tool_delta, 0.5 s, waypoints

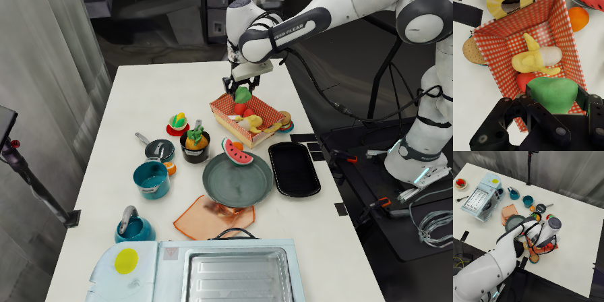R 61 671 890, 7 100 2, -94 7 -34, 65. Camera 843, 0 74 67, 100 0 0

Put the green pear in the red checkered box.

R474490504494499502460
